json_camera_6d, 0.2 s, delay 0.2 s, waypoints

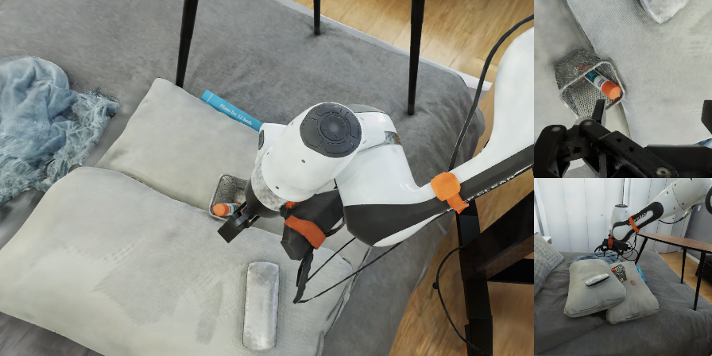R -38 70 833, -32 36 87, -65 58 -48, 88. Camera 682, 0 -45 -89
{"arm": {"position": [-0.038, 0.070, 0.833], "rotation": [0.682, 0.730, -0.048, -0.655, 0.581, -0.483], "gripper": 0.088}}

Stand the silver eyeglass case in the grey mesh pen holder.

{"arm": {"position": [-0.014, 0.097, 0.829], "rotation": [0.523, 0.757, -0.392, -0.810, 0.298, -0.504], "gripper": 0.088}}
